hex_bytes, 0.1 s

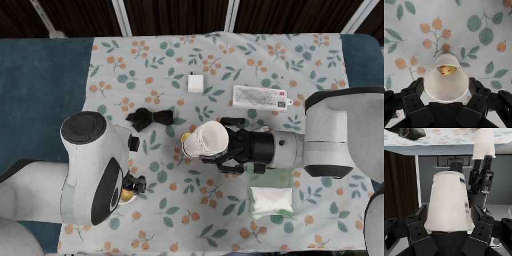R 33 655 215, -100 0 9, -9 0 -100, 66. L -180 745 123, -3 99 -13, 99 1 -17, 71. Camera 837, 0 93 36, 100 0 0

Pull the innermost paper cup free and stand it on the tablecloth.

8008008008008008003937FD7FA8038008008002B4
